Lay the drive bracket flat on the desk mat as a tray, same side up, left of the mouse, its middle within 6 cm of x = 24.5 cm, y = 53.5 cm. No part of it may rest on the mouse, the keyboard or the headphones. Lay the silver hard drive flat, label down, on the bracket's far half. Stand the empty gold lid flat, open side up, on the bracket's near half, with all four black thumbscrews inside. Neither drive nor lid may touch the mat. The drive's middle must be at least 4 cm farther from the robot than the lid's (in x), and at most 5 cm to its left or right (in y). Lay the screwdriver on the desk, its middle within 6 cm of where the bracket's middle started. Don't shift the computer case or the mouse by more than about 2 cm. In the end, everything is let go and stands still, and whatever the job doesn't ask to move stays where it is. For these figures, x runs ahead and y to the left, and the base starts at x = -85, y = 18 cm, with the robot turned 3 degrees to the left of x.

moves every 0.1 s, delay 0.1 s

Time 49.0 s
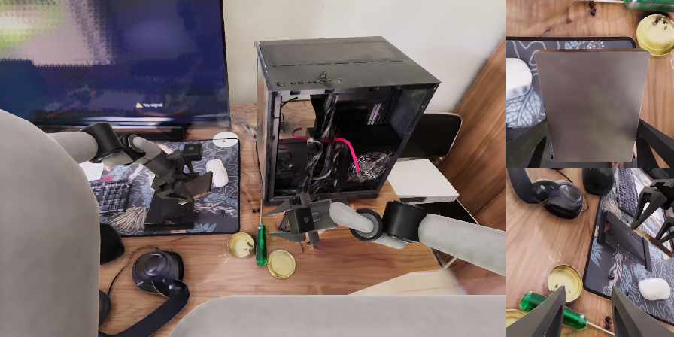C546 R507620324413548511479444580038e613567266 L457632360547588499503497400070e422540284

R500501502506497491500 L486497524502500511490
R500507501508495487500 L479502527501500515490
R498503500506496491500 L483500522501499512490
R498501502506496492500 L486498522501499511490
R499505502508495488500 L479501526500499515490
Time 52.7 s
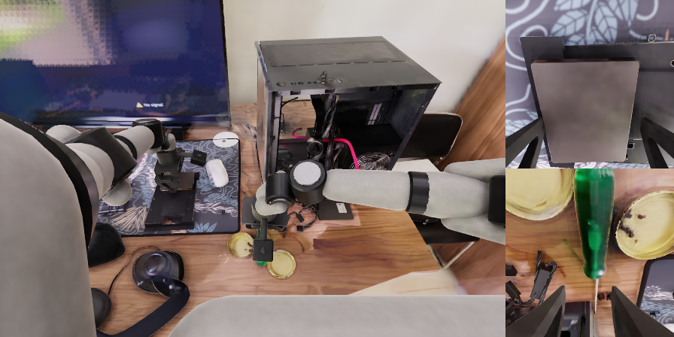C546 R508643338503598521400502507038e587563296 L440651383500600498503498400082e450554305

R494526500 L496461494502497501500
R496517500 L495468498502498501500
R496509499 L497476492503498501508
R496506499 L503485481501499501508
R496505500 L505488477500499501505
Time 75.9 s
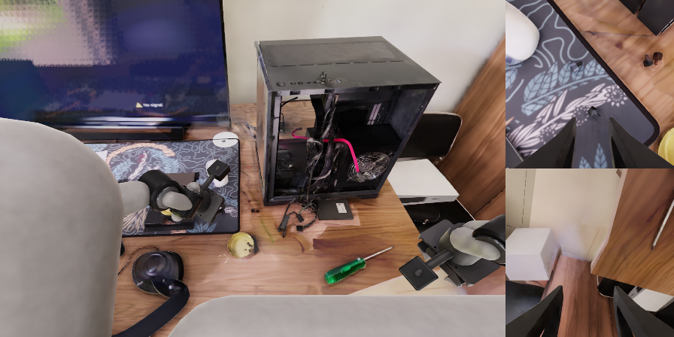C546 R596629304520598508460501592042e616516245 L478646355534582545579501439027e420558277

L504514503
L504510504
L504507505500501499500
L503506504
L502506503
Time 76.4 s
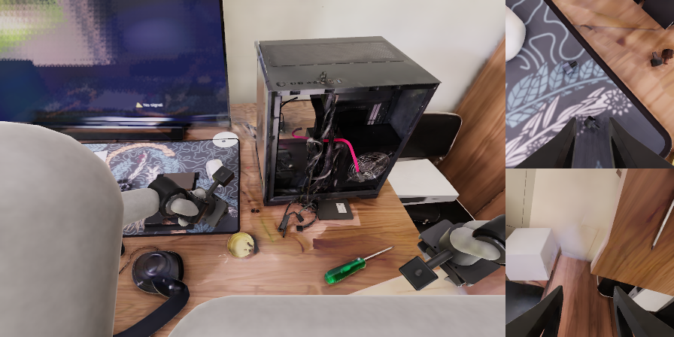C546 R596629304520598508460501592042e616516245 L480651356534583545579501438027e422562279

L500506502
L500505502
L500504502
L500503502
L500502502500500499491e500506497
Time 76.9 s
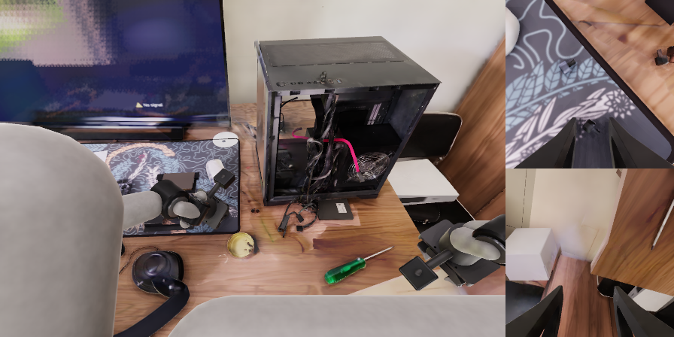C546 R596629304520598508460501592042e616516245 L480653356534582545579501438028e423564279

L500502501500500499491e500505497
L500503497499500500495
L501501498
hold
hold
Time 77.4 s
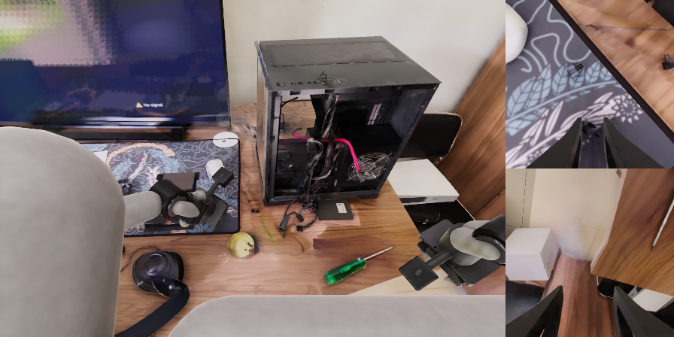C546 R596629304520598508460501592042e616516245 L479653358534582546579501439018e423565278

L500500498499501500488
L500500498499501500488
L499500500500500500494
L499500500500500500494
L500500499500500500494
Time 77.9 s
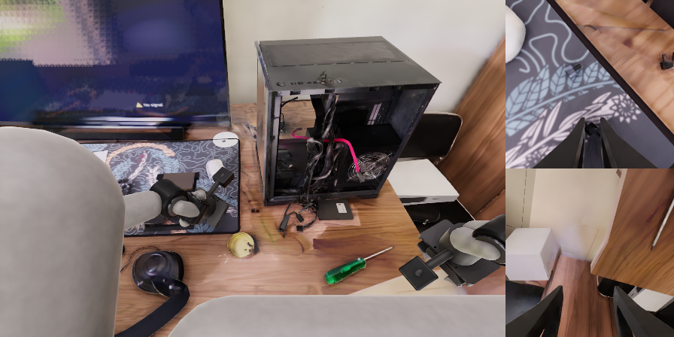C546 R596629304520598508460501592042e616516245 L479653358535582546579501438013e422563278

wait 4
L498488498
L496476496
L481467500501505499490
L463464507502509500490
L455475512503510500490
L459487513504510499490
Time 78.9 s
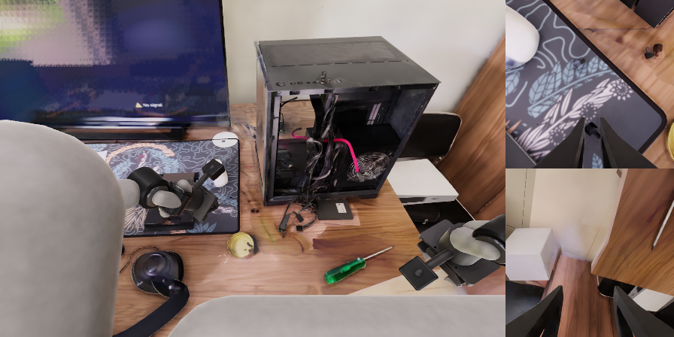C546 R596629304520598508460501592042e616516245 L470642356542582540571498429013e417555275

L462494513503509499490
L464494512503510498490
L461494513503510498490
L463496511503509499490
L478497506502506499490
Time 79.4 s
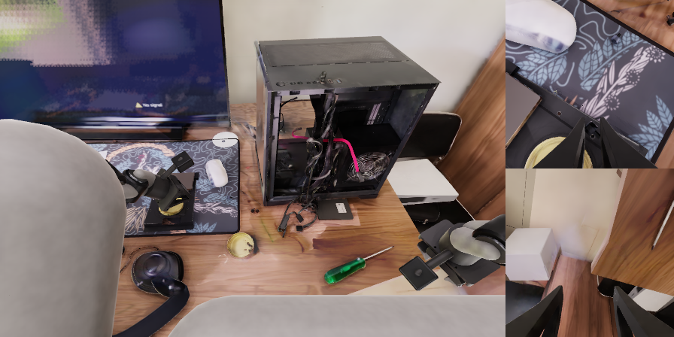C546 R596629304520598508460501592042e616516245 L454641361551579535558499418013e415550273

L486502505501504499490
L487505506502505499490
L484506507502504500490
L492505505502504498490
L495503506502503498490e502511501
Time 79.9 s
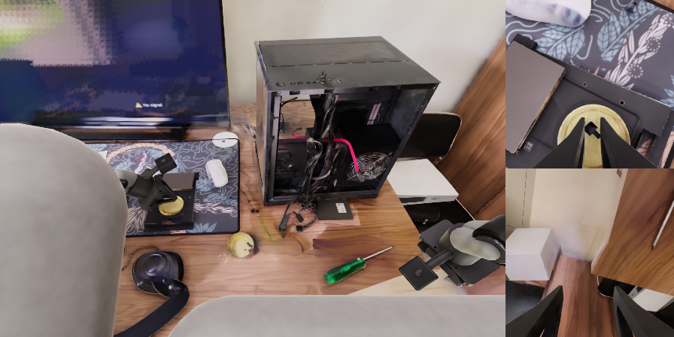C546 R596629304520598508460501592042e616516245 L444644363554578531550499414013e416553274

L496500504
L500502502
L502504502
L502505503
L502503504
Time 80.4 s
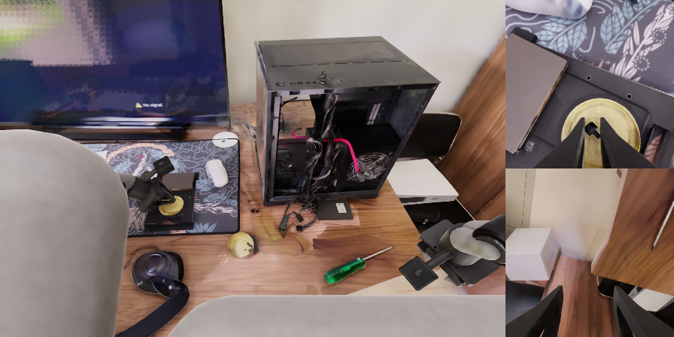C546 R596629304520598508460501592042e616516245 L443647363555578530550499413013e416556274

L501502504
L501500503
L501497503
L501496504501501500514
L501496504501501500508
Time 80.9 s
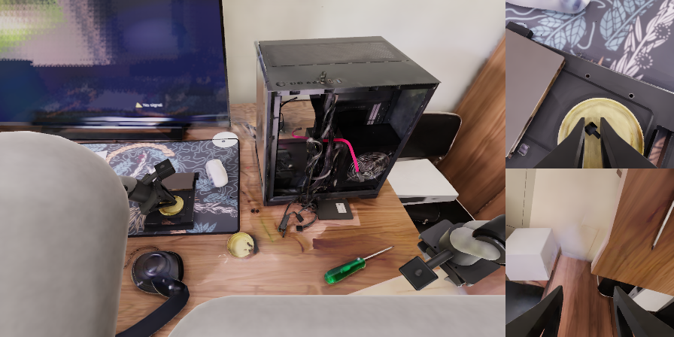C546 R596629304520598508460501592042e616516245 L443649362555578530549499413014e417558275

L501495505502500499506
L500495505
L499495504
L500498502
L501498501
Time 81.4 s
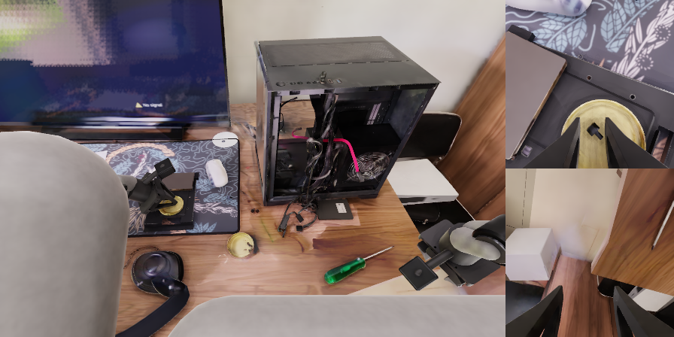C546 R596629304520598508460501592042e616516245 L444649363556577531549500413021e417557275

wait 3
L500489500
L500479500
L513478504500505502500
L524486505499509504500
L528494501498509503500
L535500502498510501506
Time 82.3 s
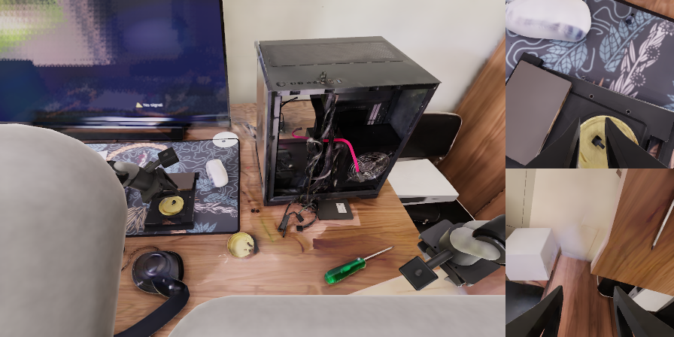C546 R596629304520598508460501592042e616516245 L448641366556578528544501410021e417554276

L535504502498511503506
L538504503499511503500
L535504503498511502500
L530504503498510502500
L524504503499508503500
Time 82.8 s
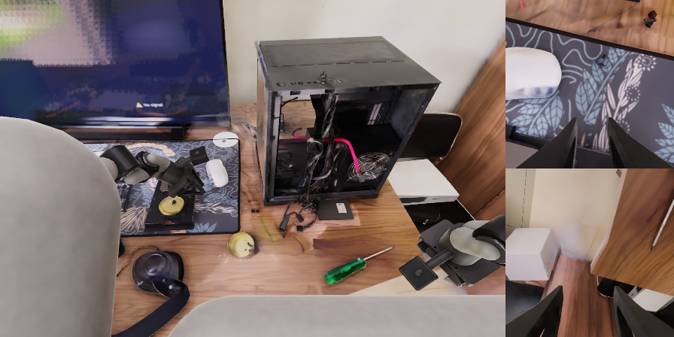C546 R596629304520598508460501592042e616516245 L466642368558580517526501404026e422558282

L520504501499506503500
L513503500498504502500
L510503500498504502500
L508503500499504502500
L509503499499503502500
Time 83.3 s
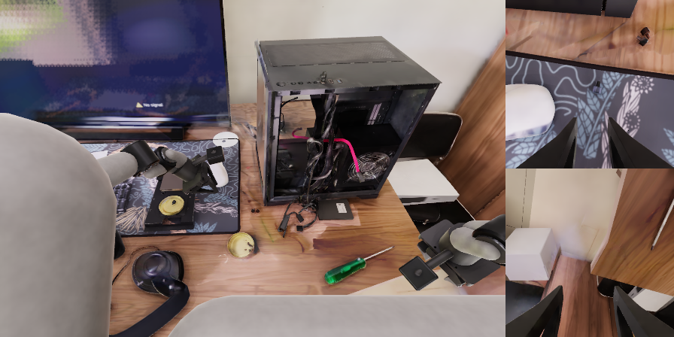C546 R596629304520598508460501592042e616516245 L474643369558581511518501402026e426560286

L508503499499503502500
L507503499498503502500
L506502499499503501500
L506502499499502501500
L503502499
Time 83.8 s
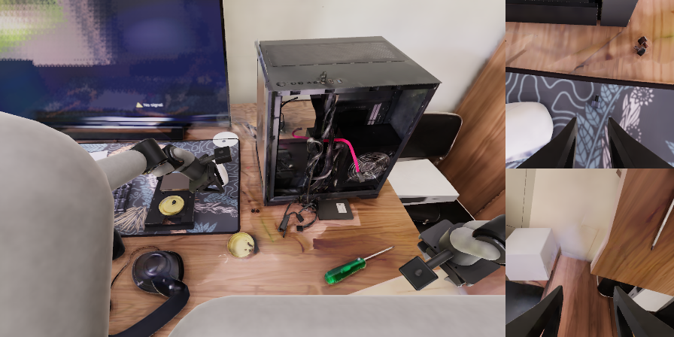C546 R596629304520598508460501592042e616516245 L479643370557581509514501401026e428561288

L501502499
L499502498
L498501498
L498501498
L499501498
L499501498
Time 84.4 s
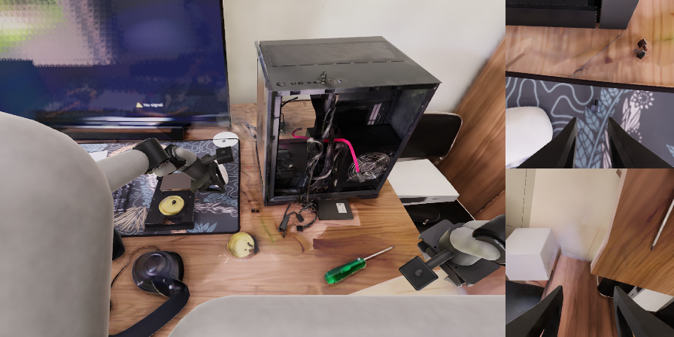C546 R596629304520598508460501592042e616516245 L479643370557582508513501401026e429561288

hold
hold
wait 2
L503506500
L507512500
L510514500500501500500
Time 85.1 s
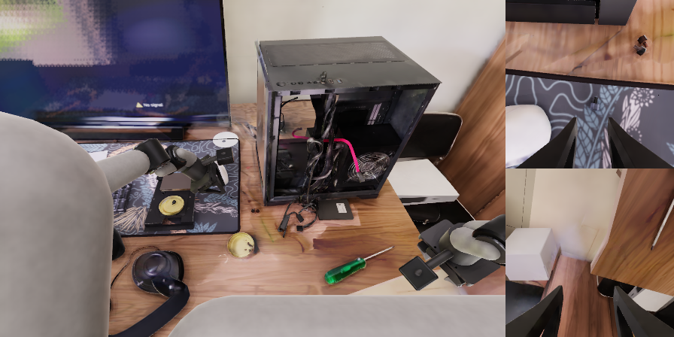C546 R596629304520598508460501592042e616516245 L479645370556582507512500401026e429562288

L510513500
L508511501
L507509501
L506507500
L504506501
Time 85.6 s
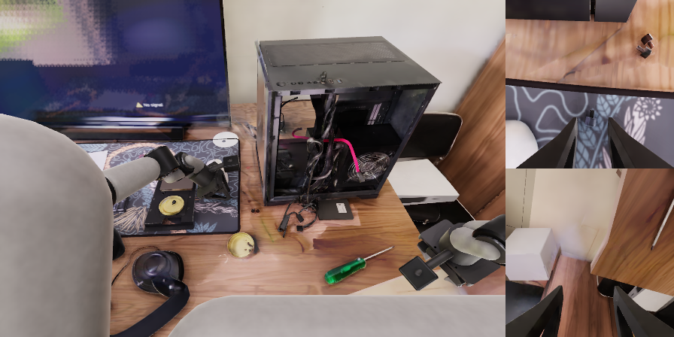C546 R596629304520598508460501592042e616516245 L483651369556583505511499401026e433565290

L502507502
L502506501
L502503503
L501503503
L501503502501499499492
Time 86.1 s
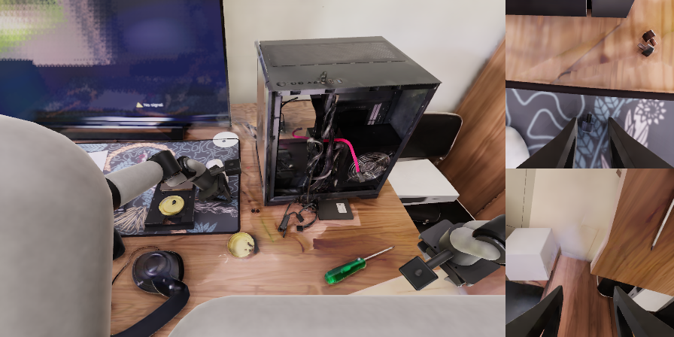C546 R596629304520598508460501592042e616516245 L483653369556583505510499401026e434567290

L501502501501499499492
L501502500
L501502500
L501502500
L501502500
L501502500500500499488
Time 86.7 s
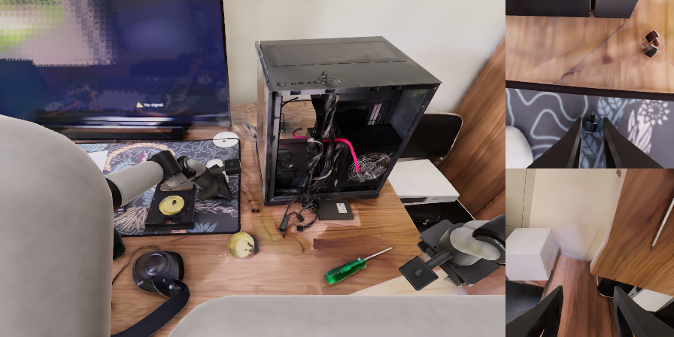C546 R596629304520598508460501592042e616516245 L483653369556583506511499401018e434567290

L501502499500500499488
L501502498
L501502499
L501502499
L501502498
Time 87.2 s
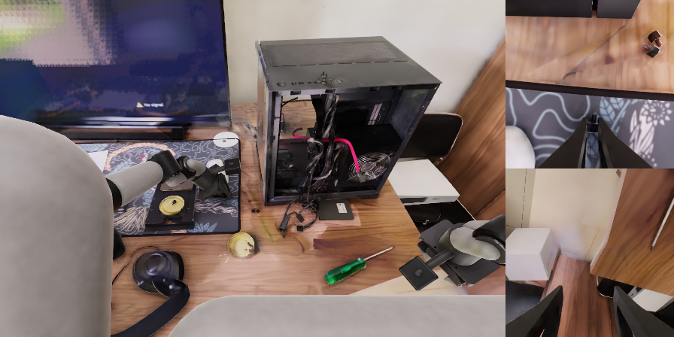C546 R596629304520598508460501592042e616516245 L483653370556582506511500401009e433566290

L501502498
L501502498
L500502499
L501502499
L501502498
L501502498
L500502499
hold
L501502498
L498490498
L495477498
L478466497
L460464495501500499500
L453477493501501499500
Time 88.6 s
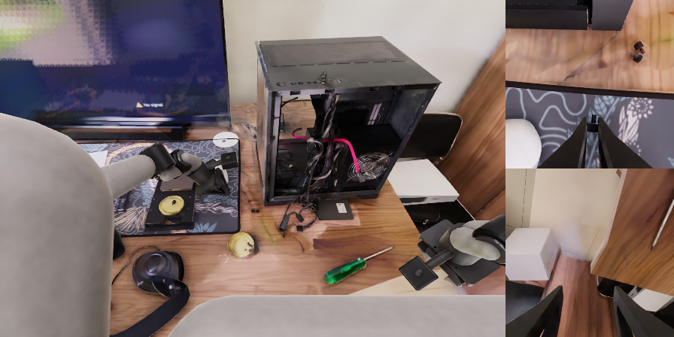C546 R596629304520598508460501592042e616516245 L480645368558581506510500401009e430563288

L458489492501501498500
L463495490500501497500
L477497494
L475498495500500498500
L470495494500501497500
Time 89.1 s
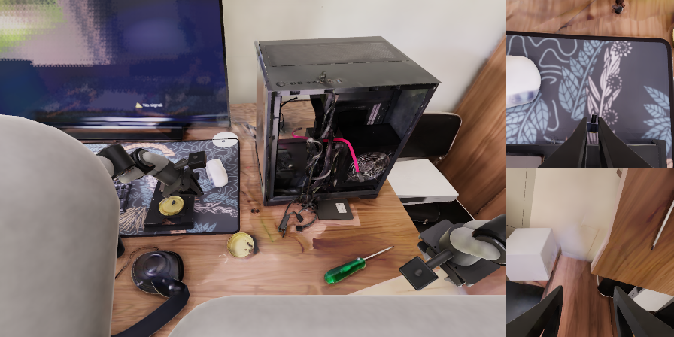C546 R595629304520598508460501592042e616516245 L462642363560580504507500400009e422558282

L465496492500500497500
L473497495
L482502496
L484504497500501498500
L485506497
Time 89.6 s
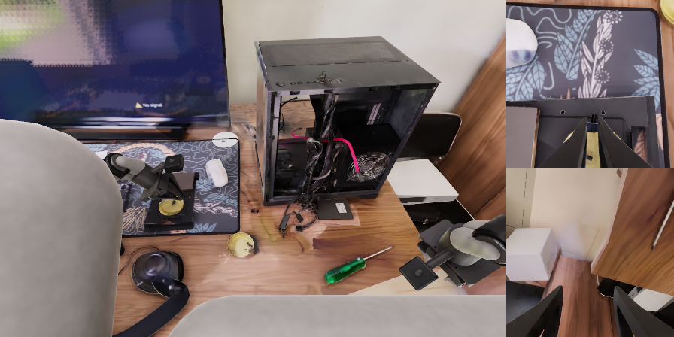C546 R596629304520598508460501592042e616516245 L449642360562578504507499400009e420558280

L489506497
L493504498
L495501500501501499500
L498501501
L501503501
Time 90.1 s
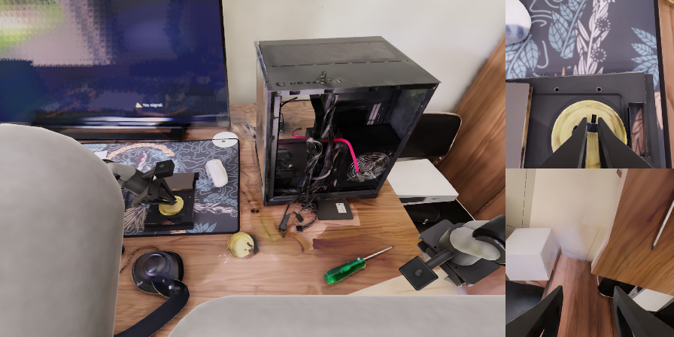C546 R596629304520598508460501592042e616516245 L445645359563578504507499400009e421561280

L501505501
L501505501
L501504501
L501501502
L500499502
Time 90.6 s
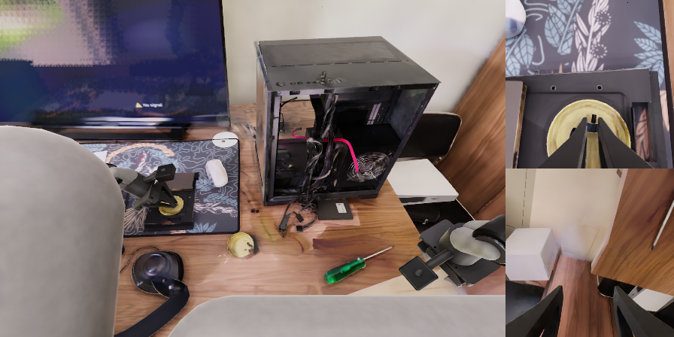C546 R596629304520598508460501592042e616516245 L445649359563578504507499400009e422563281

L500498501501500499508
L500497501501500499508
L500497501500500500506
L500497502
L500497502
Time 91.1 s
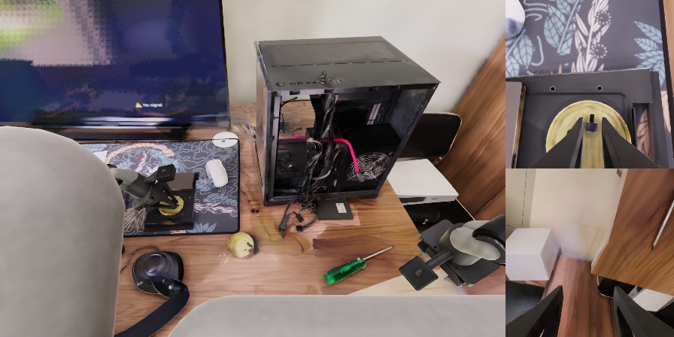C546 R596629304520598508460501592042e616516245 L445649359563577503506499400016e423563281

L500498501
L500498501
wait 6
L500489500
L500478500
L514478501501501498500
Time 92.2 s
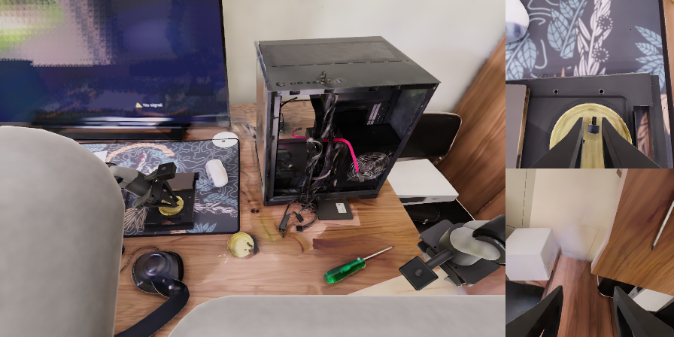C546 R596629304520598508460501592042e616516245 L446644360564577504506499400016e422562281

L526488499501501497500
L534496496500501497500
L537501496500501497513
L537502499501500496513
L538502500501500496508
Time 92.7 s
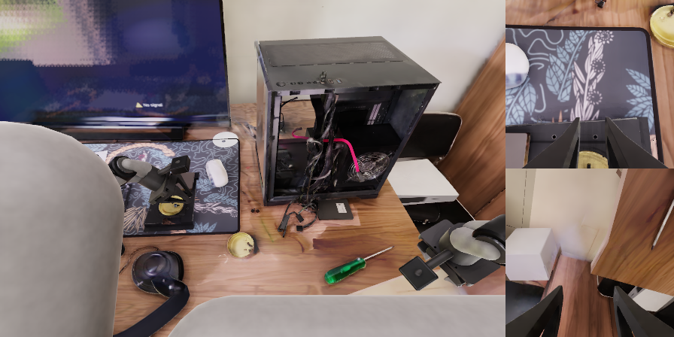C546 R596629304520598508460501592042e616516245 L459641359567574504506500400027e420559280

L529502498500501497500
L530502498500501496500
L534503499501500496500
L541504497500501496500
L532503497500501497500
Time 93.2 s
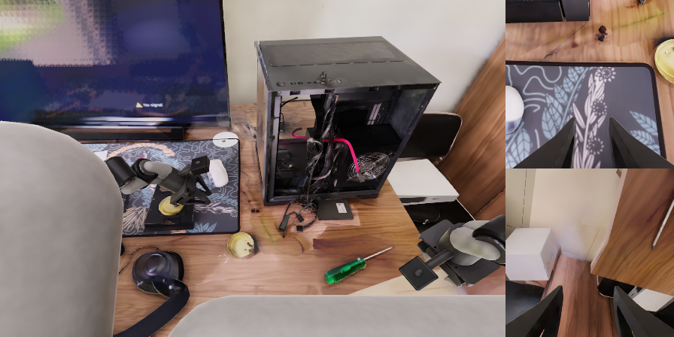C546 R595629304520598508460501592042e616516245 L475642359571571503504500400028e422561281

L529503498500500497500
L530504498500500497500
L531505496500501497500
L530504495500501496500e506513500
L520504496e504511499
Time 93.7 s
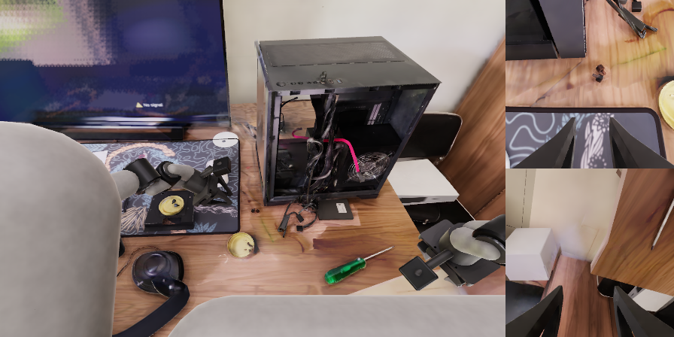C546 R596629304520598508460501592042e616516245 L488643358574567502503499400028e425565283

L515505496
L513502500501500499500
L514500500
L512501499
L510501499
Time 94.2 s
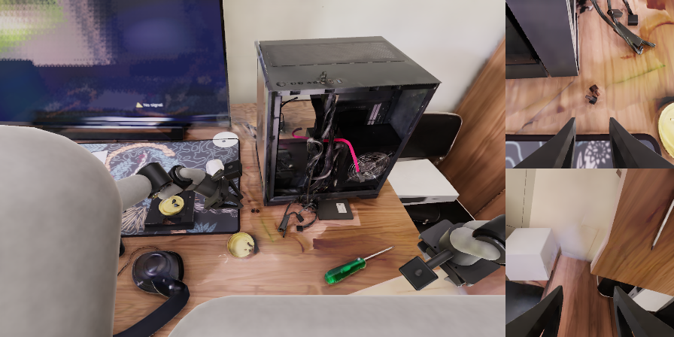C546 R596629304520598508460501592042e616516245 L494644358575566502503499400028e427568283

L510501499501500499500
L511501499
L510501499
L507501498
L504502498
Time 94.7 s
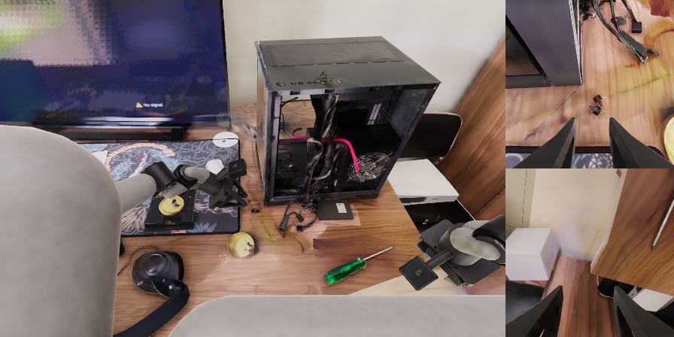C546 R596629304520598508460501592042e616516245 L496644359576566503503500400028e428568284

L503503498
L503503497
L503503498
L502502497
L501501498
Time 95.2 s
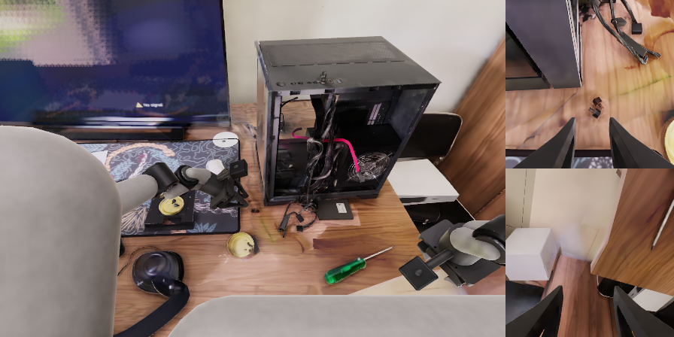C546 R596629304520598508460501592042e616516245 L497644358576565503503500400028e428569284

hold
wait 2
L504505500
L508511500
L510514500
L507513500
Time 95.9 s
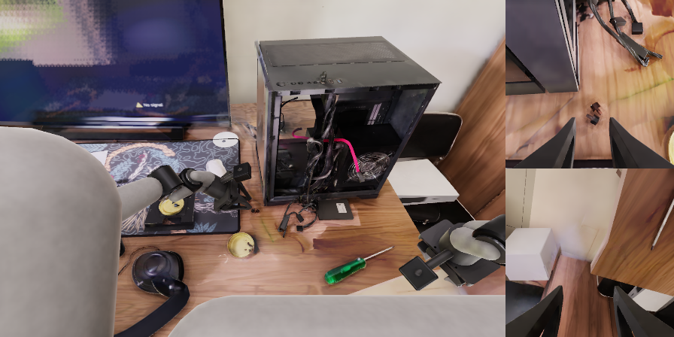C546 R596629304520598508460501592042e616516245 L500648358575566502503500400028e430571284

L505509501
L504506502
L503505503
L502505502
L501505502
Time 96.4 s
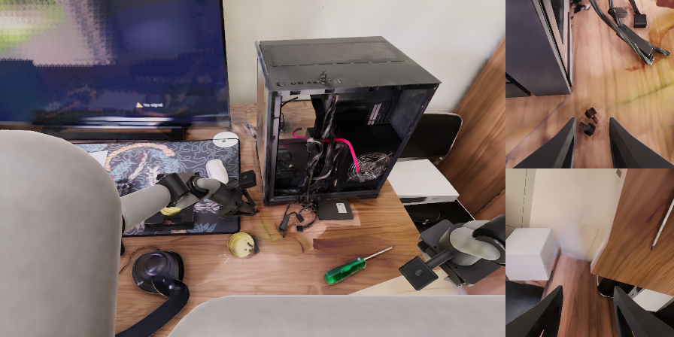C546 R596629304520598508460501592042e616516245 L502652357575566501502499400028e433574285

L499504502
L499503502
L498503503
L498503502500499499490
L497502501499499499490
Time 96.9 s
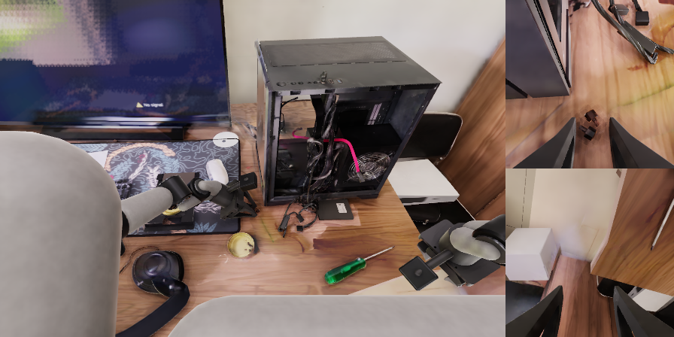C546 R596629304520598508460501592042e616516245 L503654357576565502502500400026e434575285

L497502499499500500494
L498502499
L497502499
L497502499
L498502499499500500488
L498502499499500500488
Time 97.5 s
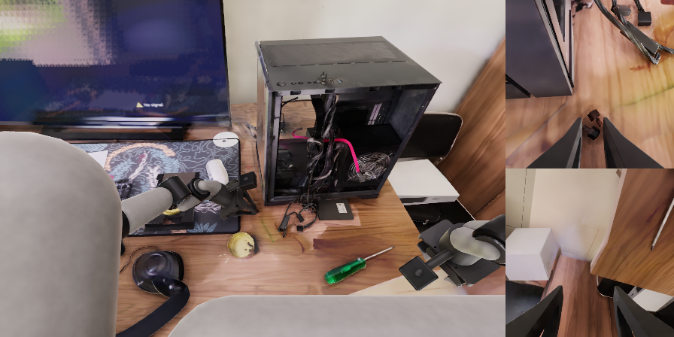C546 R596629304520598508460501592042e616516245 L503654358576565502503500400014e434576285

L499502499500500500493
L499502499500500500493
L499501500500500500493
hold
L498501499
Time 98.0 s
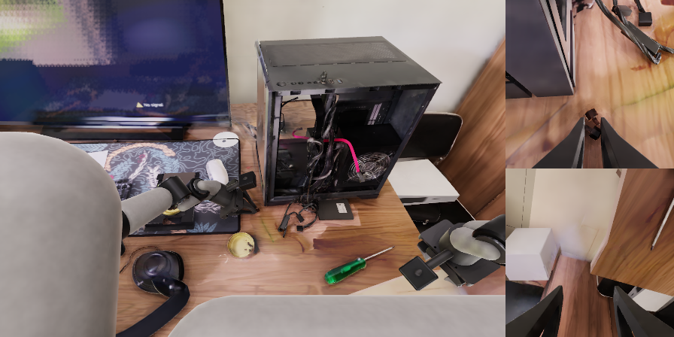C546 R596629304520598508460501592042e616516245 L503654358577564502502500400014e433575285

L498501499
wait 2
L497488500
L495476499
L480463503500497501490
L466457507501494503490
L457470509502492504490
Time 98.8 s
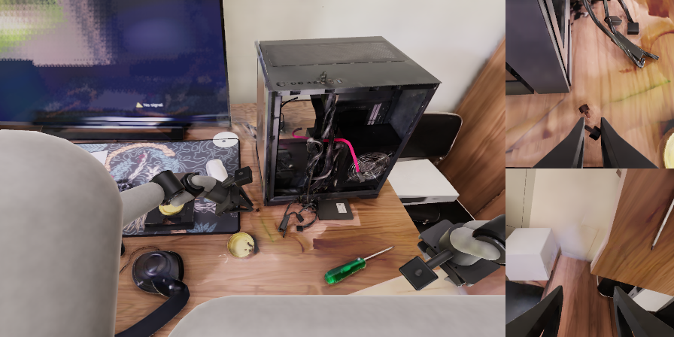C546 R596629304520598508460501592042e616516245 L496644357576565503506498400014e428570282

L459486507501492504490
L464494504500492503490
L481493504501495501490
L480492504501495501490
L473492505501493501490
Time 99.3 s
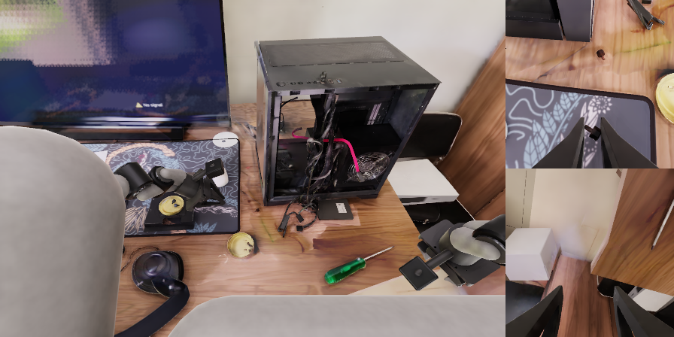C546 R596629304520598508460501592042e616516245 L479643357571570510517498401014e420561278

L465492506501492502490
L475492506501494502490
L478491506501494501490
L471492507501493501490
L463492508501492503490
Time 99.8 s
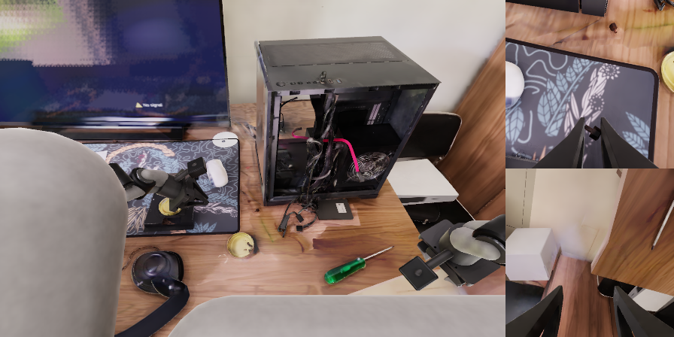C546 R596629304520598508460501592042e616516245 L466642358567572516527497404014e417558275

L474493507502494502490
L477492507502494501490e495496493
L471492507501493501490
L466493504500492502490
L477494504500495502490
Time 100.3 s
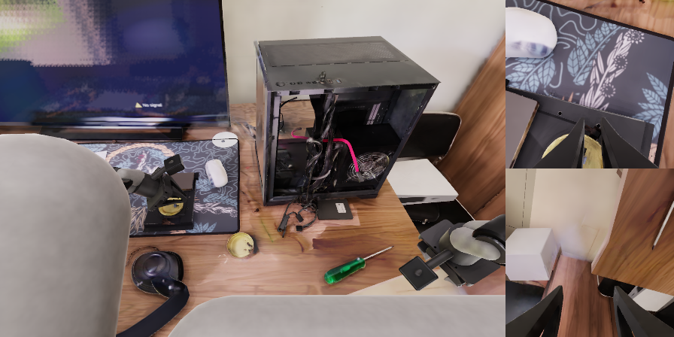C546 R597628304520598508460501592042e617515246 L451640359561575524538498407014e416555272

L482499505501496502490
L485502506501496501490
L486503505501496500490
L489501505501497500490
L494498506
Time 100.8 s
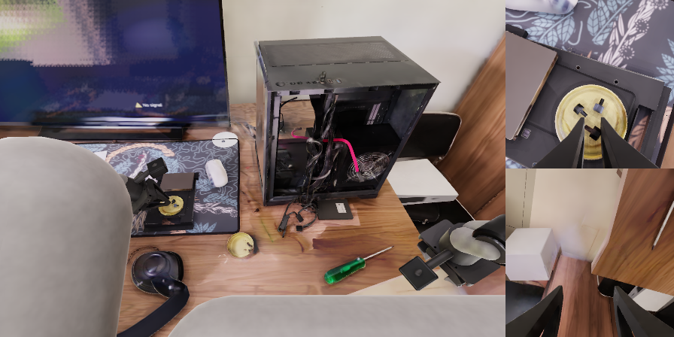C546 R597628304520598508460501592042e617515246 L441644359557578527545498411014e416554272

L499496507503499500490
L502498505
L503500505
L504501505
L503501506
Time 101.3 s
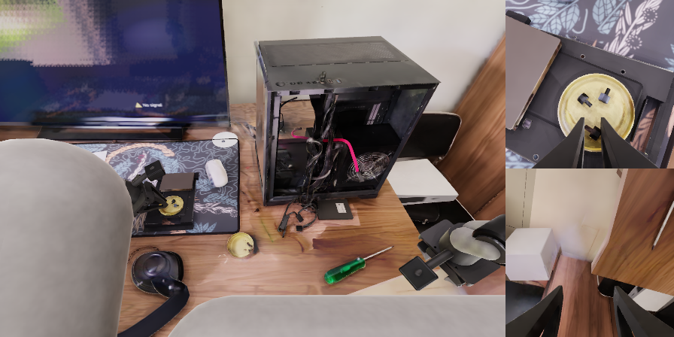C546 R597628304520598508460501592042e617515246 L439646359556578527546498411014e416556272

L503500507
L503497507
L504494506
L503494505502501499514
L503494505502501499508
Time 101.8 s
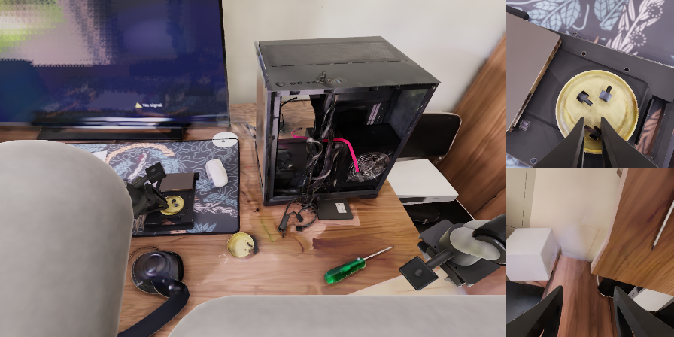C546 R597628304520598508460501592042e617515246 L439648360556578528546499411015e417558272

L503495505502500500506
L504495504
L503495504
L502495504
L501497502
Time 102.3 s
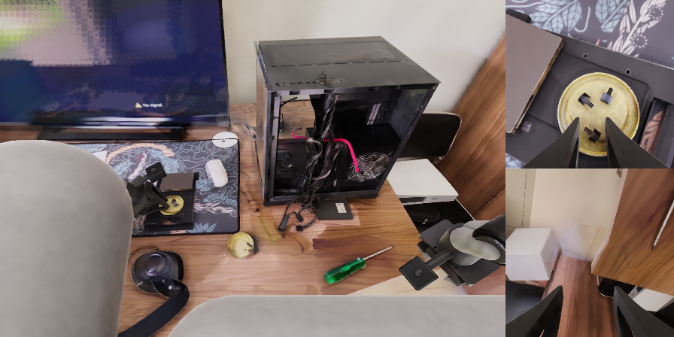C546 R597628304520598508460501592042e617515246 L440648360556578528546499411022e417558272

L501498502
L501498501
L500498501
L500498501
hold
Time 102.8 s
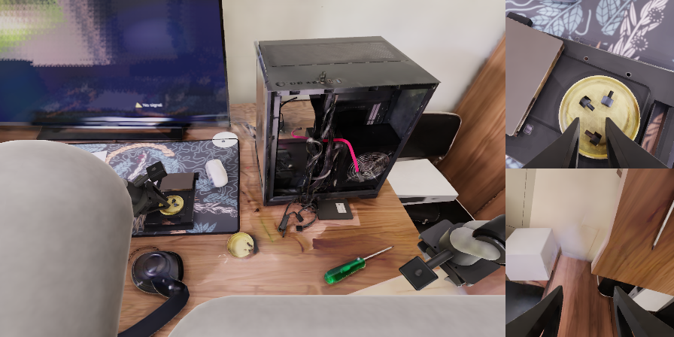C546 R597628304520598508460501592042e617515246 L440647361556577529546500411022e416557272

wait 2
L500488500
L500477500
L512478501501498498500
L524489498501495498500
L533497493501495497500
